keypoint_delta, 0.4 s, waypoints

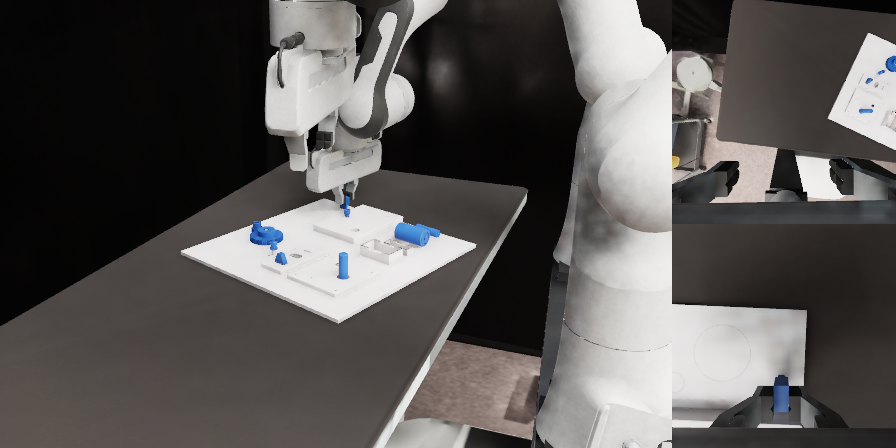R 17 495 1411, 0 100 0, 64 0 77, 11. L -25 214 772, -1 100 -1, 27 1 96, 78. Camera 530, 0 37 93, 100 0 0

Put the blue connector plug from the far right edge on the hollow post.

R481464443508501508493501490
